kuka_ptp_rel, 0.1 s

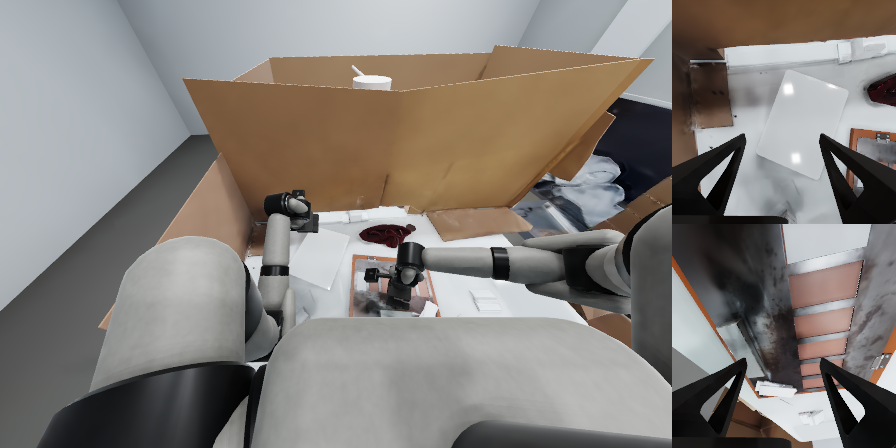R joints -38 43 -79 -110 21 70 -13, 333 -140 64, 0 -7 -100, 96 -29 2, 89. L joints 2 4 1 -121 23 89 20, 538 191 179, 48 1 -87, 0 -100 -1, 89. Torso joints 704. Base. Camera 65 60 693, 69 1 -72, 0 -100 -1

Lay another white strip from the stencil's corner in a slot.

R: PTP_REL {A1 0.77, A2 3.45, A3 0.54, A4 -1.96, A5 1.06, A6 -1.78, A7 1.30}
R: GRIP(89.6)
